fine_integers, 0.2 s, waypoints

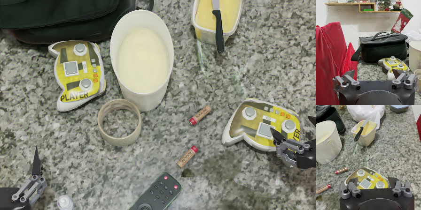R 391 -276 119, 70 15 -70, 15 -99 -6, 73. L 425 212 124, 96 -14 -25, -14 -99 -1, 90. Camera 146 1 993, 34 -6 -94, -16 -99 0
39092,-27618,11852,-27907,-1810,-11664,7306,42549,21195,12352,24139,-1839,18704,8980

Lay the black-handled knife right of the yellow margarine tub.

45428,-24595,11899,-28977,-617,-10350,5567,42549,21195,12352,24139,-1839,18704,8980
